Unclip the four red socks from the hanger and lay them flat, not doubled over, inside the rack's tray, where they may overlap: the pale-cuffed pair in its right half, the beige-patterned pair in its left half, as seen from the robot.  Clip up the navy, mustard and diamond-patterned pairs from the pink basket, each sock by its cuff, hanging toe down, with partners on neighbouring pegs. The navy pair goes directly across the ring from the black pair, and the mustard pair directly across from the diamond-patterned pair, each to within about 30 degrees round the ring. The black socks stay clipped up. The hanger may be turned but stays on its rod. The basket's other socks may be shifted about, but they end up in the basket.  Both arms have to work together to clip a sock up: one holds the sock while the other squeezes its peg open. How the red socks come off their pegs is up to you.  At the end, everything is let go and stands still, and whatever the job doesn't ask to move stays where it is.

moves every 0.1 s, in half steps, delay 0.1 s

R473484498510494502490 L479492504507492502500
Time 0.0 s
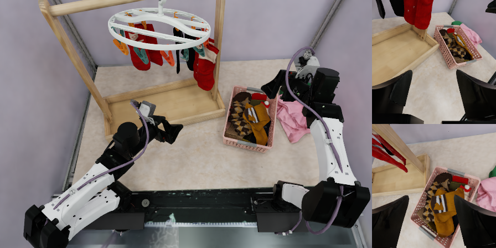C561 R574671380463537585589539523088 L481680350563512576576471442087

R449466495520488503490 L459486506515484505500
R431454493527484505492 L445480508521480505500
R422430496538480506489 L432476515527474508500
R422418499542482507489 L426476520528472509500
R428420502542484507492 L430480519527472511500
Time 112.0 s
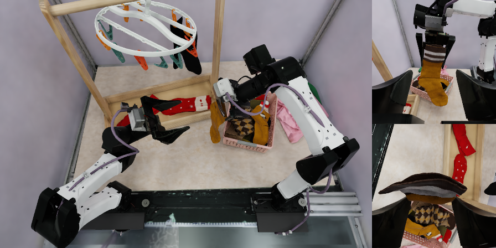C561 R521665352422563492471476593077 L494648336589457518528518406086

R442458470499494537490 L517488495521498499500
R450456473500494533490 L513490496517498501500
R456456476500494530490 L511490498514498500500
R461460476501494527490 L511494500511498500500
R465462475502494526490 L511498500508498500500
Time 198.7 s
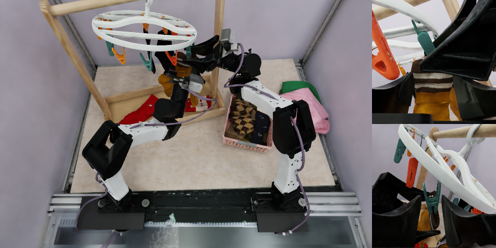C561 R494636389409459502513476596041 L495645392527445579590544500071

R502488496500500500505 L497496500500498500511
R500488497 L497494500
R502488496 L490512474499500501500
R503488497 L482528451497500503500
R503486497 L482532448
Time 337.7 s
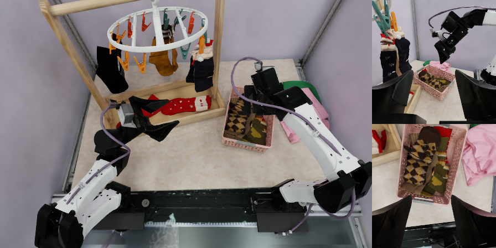C561 R562683363507578562600490501070 L483650341584459536540501408083

R486540538491442470489
R489540538491442470483
R489538538492442471490
R489538538492440471487
R490540539492440471493
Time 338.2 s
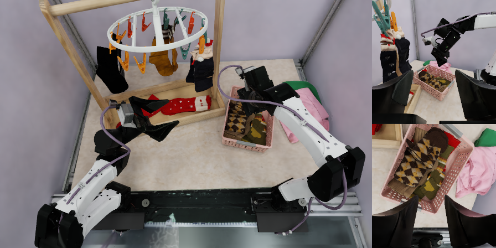C561 R560689369503581558591474532049 L483650341584459536540501408083

R490540539492440471495
R489540541492442471500
R490540539490442471500
R490540539490442471500
R490538539491440473500
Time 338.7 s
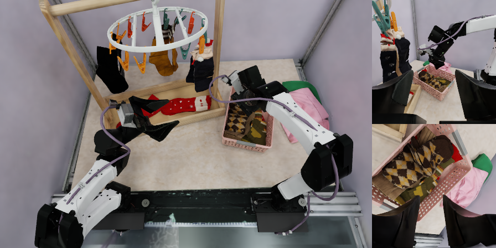C561 R559695375501584554573463557045 L483650341584459536540501408083

R487530542494440473500
R487526545495440474500
R487526545495442474500
R487516536498456483500
R489514529500468492500
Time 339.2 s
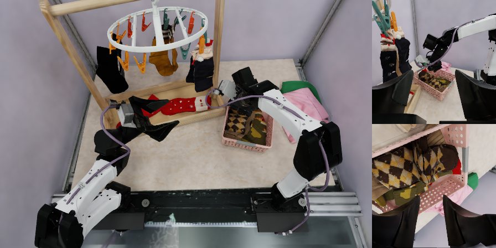C561 R558703380501588547544457579045 L483650341584459536540501408083

R491510522503480500500
R491512520504486504500
R491520514501490504500
R494528508498492504500
R496534504497492503500
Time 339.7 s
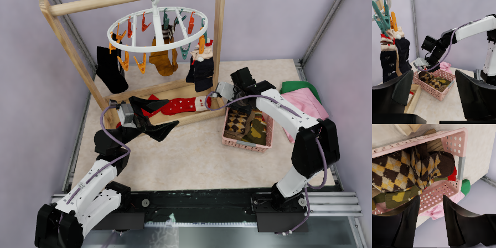C561 R557704384499587549535454582045 L483650341584459536540501408083

R497536503497492503500
R497532503497492503500
R497524503497494503500
R496518504497494503500
R497516503497494503500
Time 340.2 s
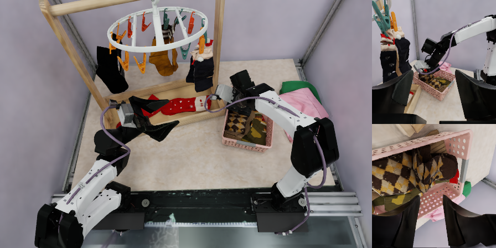C561 R557707384499587549534454582045 L483650341584459536540501408083

R499516501496494504500
R499514501496496504500
R499514499497496503500
R499512499
R497506497
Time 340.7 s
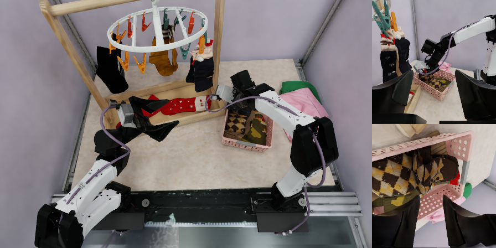C561 R557709384498588548533455583045 L483650341584459536540501408083

hold
R499496501
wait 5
R501512504489500505500
R503526509477500511500
R504540513468500513500
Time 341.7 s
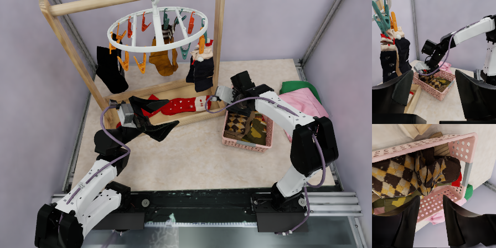C561 R557710384496589546533457584045 L483650341584459536540501408083

R501540510468500513500
R497526500474498510500
R492518491483496508500
R493510493491496505500
R495512494494496503500
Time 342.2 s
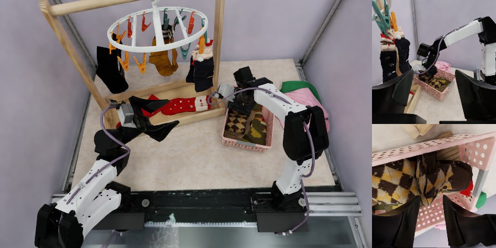C561 R558718387492594533536472589045 L483650341584459536540501408083

R496510496
R499516496
R499522496
R499524496
R500526494
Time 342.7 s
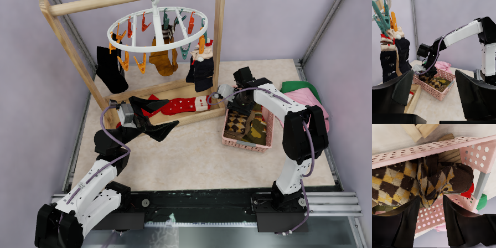C561 R558719387491594533536472589045 L483650341584459536540501408083

R500522494
R499516496
R499512496
R500512494
R499512493
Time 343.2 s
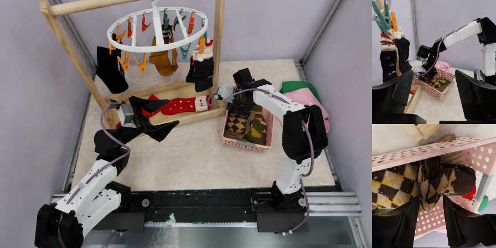C561 R558720387491594533536472589045 L483650341584459536540501408083

R500512492
R500512492
R500508494
hold
hold
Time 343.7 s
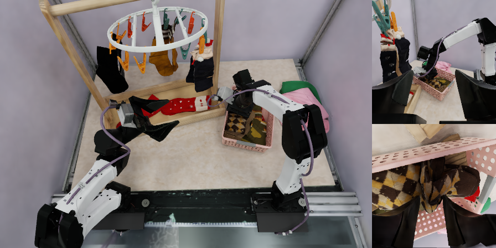C561 R558722386491595531535474590045 L483650341584459536540501408083

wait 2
R501502501
R500506500
R500506500500502500488
R500504500500502500488
R501500499500500500481
R500498494497500500488
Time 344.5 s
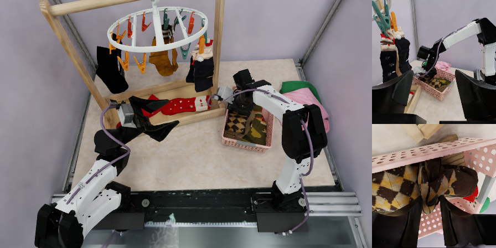C561 R558722387491594532535473589033 L483650341584459536540501408083

R497492491497500500481
R496488490497500500485
R496484490499500501477
R496478490499502501484
R497478491500502500485
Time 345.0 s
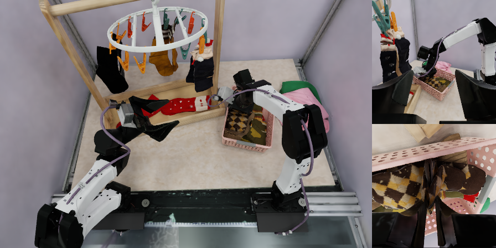C561 R558722386491594532535473590016 L483650341584459536540501408083

R499478493500502500486
R498468489490502504490
R496460487483502508490
R493450484474502510490
R492454486470502515490
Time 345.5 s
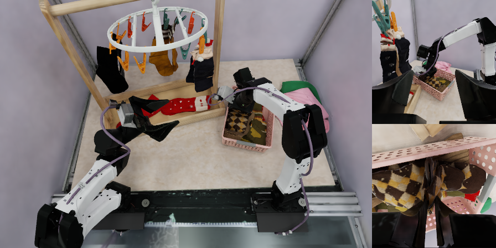C561 R558718385489596526535479591014 L483650341584459536540501408083

R492470483474502510490
R491480481481500509490
R488486481490500507490
R491486487493500504490
R493484493
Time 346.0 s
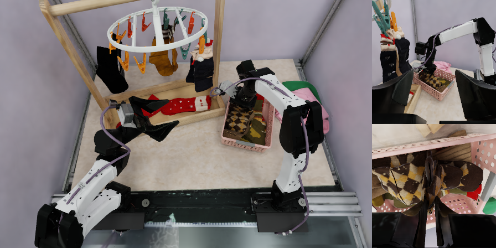C561 R558716384486597517537489592013 L483650341584459536540501408083

R493484496
R493488496
R494492497
R494496497
R496498498
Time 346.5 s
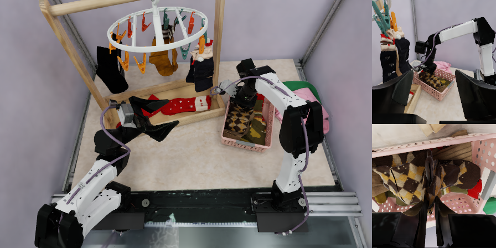C561 R558715384485598515537491593013 L483650341584459536540501408083

R496498501
R496498501
R496498501
R496500504
R497498503
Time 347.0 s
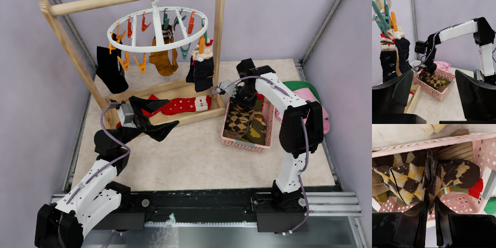C561 R557715383485598515537492592013 L483650341584459536540501408083

R498500504
R498500504
R498500504
R498500504
R514502500511500498490
R528504495517500495490
R537510490529500490490
R543506490537500484490
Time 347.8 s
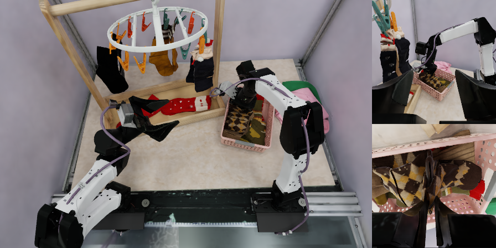C561 R558717381485597517537489592013 L483650341584459536540501408083

R538496500533500486490
R529500511536500483490
R522506518536498483490
R522516509536498480490
R521504508529500484490
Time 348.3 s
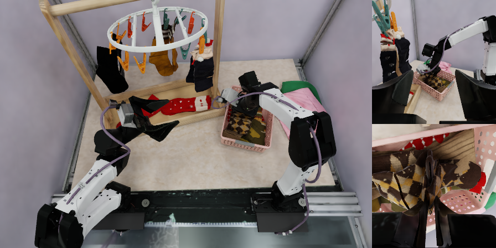C561 R560720379489594533536473589013 L483650341584459536540501408083

R522498512532500484490
R524498514533502483490
R525506506535502481490
R522504506532502481490
R524502508523502484490
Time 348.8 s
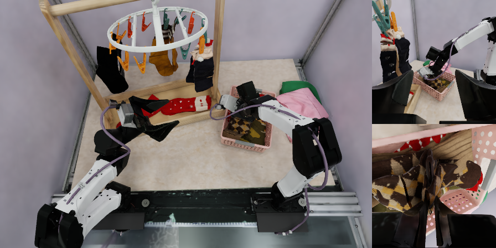C561 R561721379493588547534457584013 L483650341584459536540501408083

R524500508515502486490
R524500505509502489490
R524500502507502490490
R525500501506502489490
R521500499505502490490
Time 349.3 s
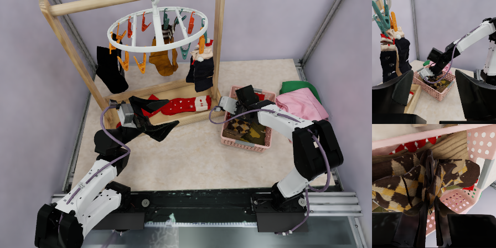C561 R561722381495586552533453582012 L483650341584459536540501408083

R519498496503502492490
R513498496
R509498497
hold
hold
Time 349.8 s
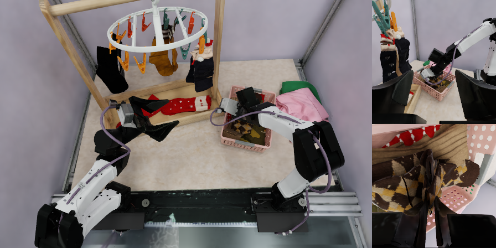C561 R563722380499585553531449581012 L483650341584459536540501408083

hold
R497470494497500503490
R498442489493500504490
R498414486491500505490
R493396487493500507490
R492400480490500507490
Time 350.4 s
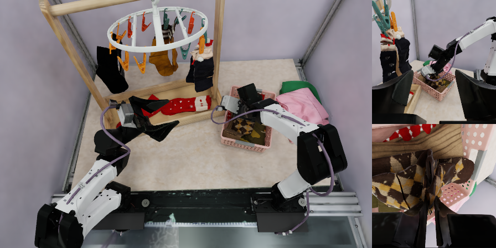C561 R563712380499585553531450581012 L483650341584459536540501408083

R493412466484500507490
R490422452481500506490
R489428439481500506490
R485428429483502508490
R480428423484500509490
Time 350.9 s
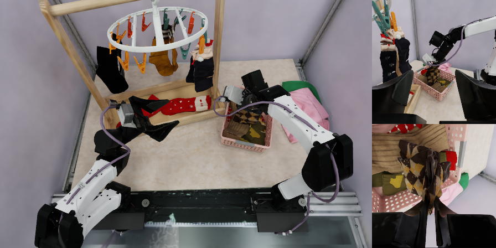C561 R564696374498587549532454583012 L483650341584459536540501408083

R479426421484500509490
R481428422484502509490
R486450442486502508490
R490474460489502505490
R491494476490502504490
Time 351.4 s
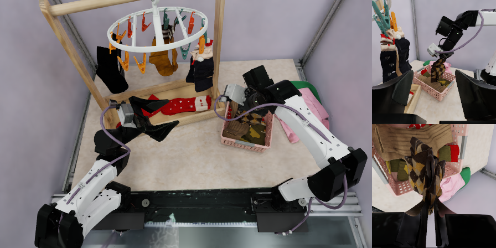C561 R562684365496589545533458585011 L483650341584459536540501408083

R489500485493502504490
R488498493494500505490
R487496495497500506491
R487496498
R487496501
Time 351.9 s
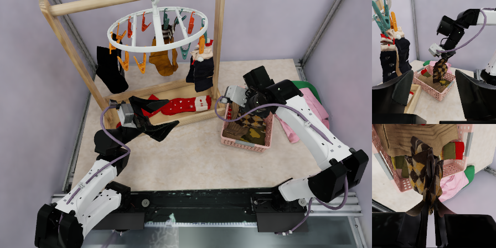C561 R562684362496590542534461586010 L483650341584459536540501408083

R493500501
R496502501
R500504503
R500504503
hold
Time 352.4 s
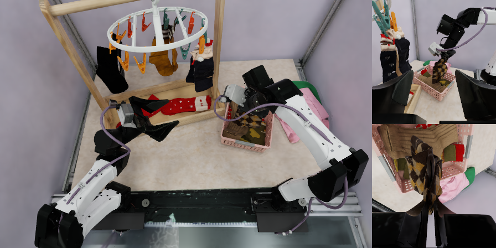C561 R561684362494591542534462586010 L483650341584459536540501408083

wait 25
R498476477501500499492
R496454455506500497492
R492446428507500496492
R492450404506502497492
R503472421502506496492
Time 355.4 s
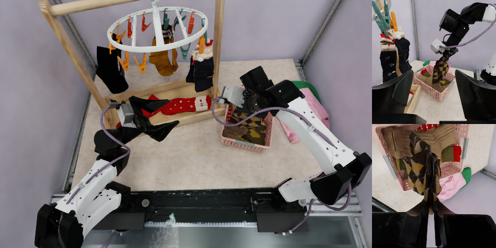C561 R558678358493589546531458585009 L483650341584459536540501408083

R507492420497508494492
R506508418496510493492
R504514428496508493492
R505524421496508493492
R512532423496512490492
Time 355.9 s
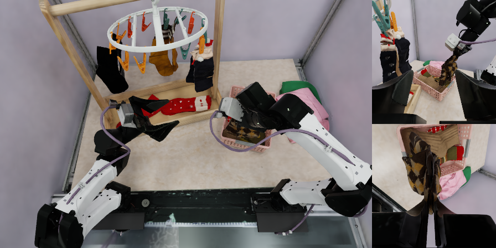C561 R554673344491586550530455584009 L483650341584459536540501408083

R515560440496512487492
R516578458498510489492
R523594481500514489492
R516592496506512492492
R504562504507508496492
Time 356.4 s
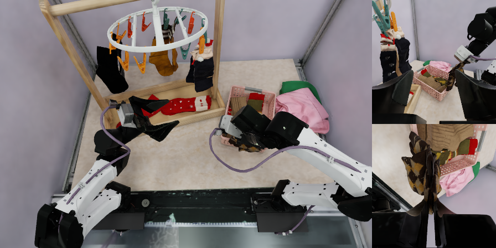C561 R556683335496587548530455584009 L483650341584459536540501408083

R498536507506506497492
R503518533506504500492
R514520553
R520528569
R519538570497498494492
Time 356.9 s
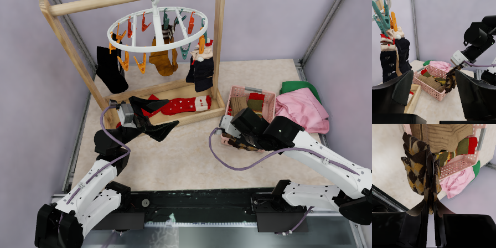C561 R557687340497585553535451580009 L483650341584459536540501408083

R504538548495492494492
R499542540492490497492
R499542534490490498492
R500544533490492498492
R501542521490494498492
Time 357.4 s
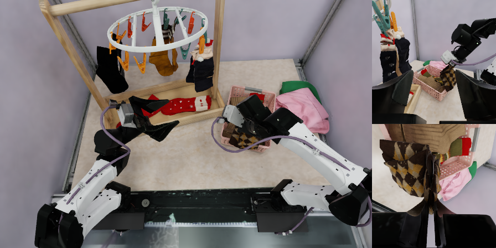C561 R560690350498585553535451580009 L483650341584459536540501408083

R498540516490492498492
R497538511492494500492
R501540513492494500492
R501542510490496498492
R501542510490496498492
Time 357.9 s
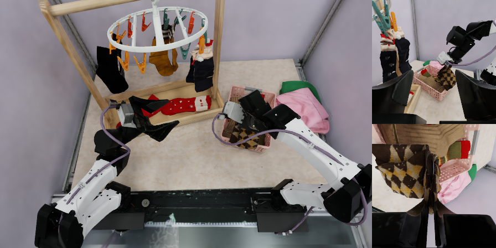C561 R561693354497585552534452581009 L483650341584459536540501408083

R500540508490496498492
R501538507490496498492
R501536501490496498492
R500532497492496500492
R499530493492496500493
